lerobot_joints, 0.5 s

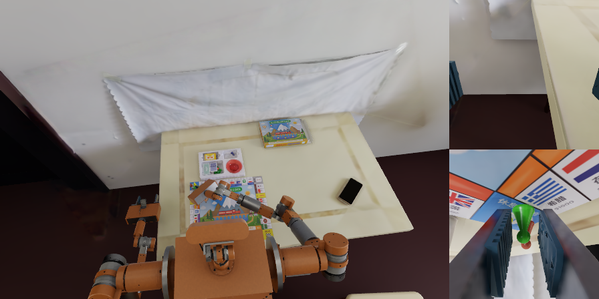R joints 144 -98 -153 -68 25 61 -153, 516 130 26, 55 44 -70, -63 78 0, 17. L joints -65 -90 103 -129 21 38 -18, 462 389 74, 92 0 -39, 1 -100 2, 88. Camera -147 -15 1348, 57 -3 -82, -9 -100 -3
{"right_j1.pos": 144.1, "right_j2.pos": -98.3, "right_j3.pos": -152.6, "right_j4.pos": -68.3, "right_j5.pos": 24.5, "right_j6.pos": 60.6, "right_j7.pos": -152.6, "right_grip.pos": 20, "left_j1.pos": -64.8, "left_j2.pos": -89.8, "left_j3.pos": 102.6, "left_j4.pos": -128.7, "left_j5.pos": 21.0, "left_j6.pos": 38.2, "left_j7.pos": -17.8, "left_grip.pos": 100}

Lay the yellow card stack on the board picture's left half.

{"right_j1.pos": 141.1, "right_j2.pos": -93.5, "right_j3.pos": -146.3, "right_j4.pos": -83.5, "right_j5.pos": 22.2, "right_j6.pos": 70.9, "right_j7.pos": -143.3, "right_grip.pos": 20, "left_j1.pos": -65.1, "left_j2.pos": -89.8, "left_j3.pos": 102.9, "left_j4.pos": -128.9, "left_j5.pos": 21.0, "left_j6.pos": 38.7, "left_j7.pos": -17.8, "left_grip.pos": 99}
